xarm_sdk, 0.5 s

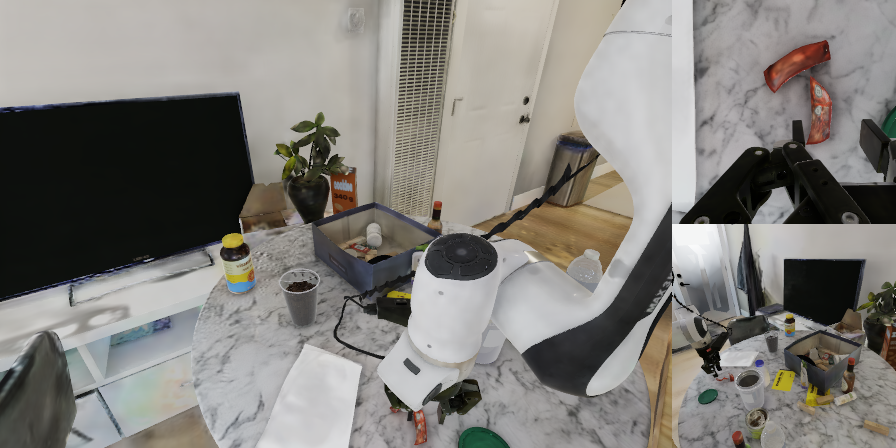R 411 271 61, 9 -12 -99, -77 -63 1, 46. Camera 264 596 583, 65 -61 -46, -69 -72 -2
arm.set_servo_cartesian([411.1, 271.5, 61.2, 179.7, -8.3, -50.6])
arm.set_gripper_position(445)

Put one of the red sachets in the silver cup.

arm.set_servo_cartesian([412.6, 275.1, 57.2, 179.9, -8.1, -50.3])
arm.set_gripper_position(440)
